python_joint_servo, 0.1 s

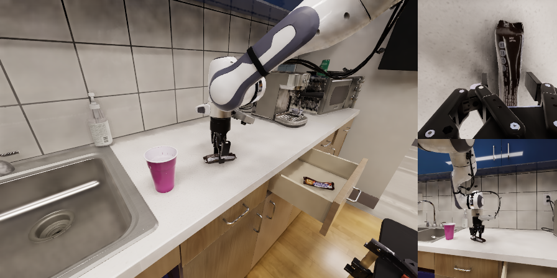R joints -18 40 17 -94 -15 132 -62, 680 -41 204, -2 0 -100, -90 43 1, 54. Camera 302 370 541, 66 -62 -42, -68 -74 2
arm.servo_j([-0.317, 0.704, 0.300, -1.648, -0.256, 2.298, -1.077])
arm.gripper.move(0.054)

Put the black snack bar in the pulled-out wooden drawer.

arm.servo_j([-0.316, 0.703, 0.295, -1.657, -0.263, 2.317, -1.080])
arm.gripper.move(0.053)
